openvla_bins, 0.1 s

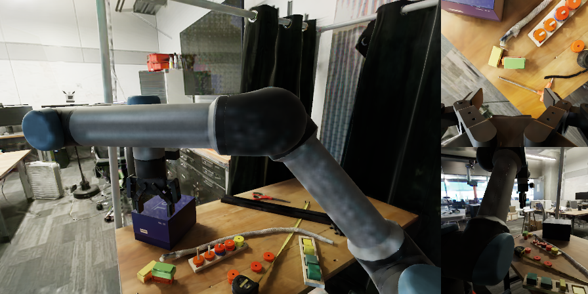R -175 173 578, 1 97 25, 97 5 -23, 82. Camera 552, -2 -97 -25

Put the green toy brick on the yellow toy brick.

128 128 128 128 128 128 245
